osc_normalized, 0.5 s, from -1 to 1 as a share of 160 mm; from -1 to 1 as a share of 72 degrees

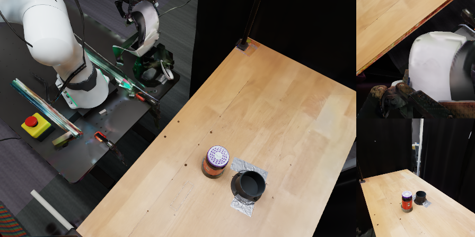R 54 296 228, 58 0 -81, -46 -83 -33, 81. Camera 591 -141 795, -30 34 -89, 75 67 0

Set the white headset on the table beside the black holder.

[0.001, -0.005, -0.007, 0.000, 0.000, 0.000, 0.03]
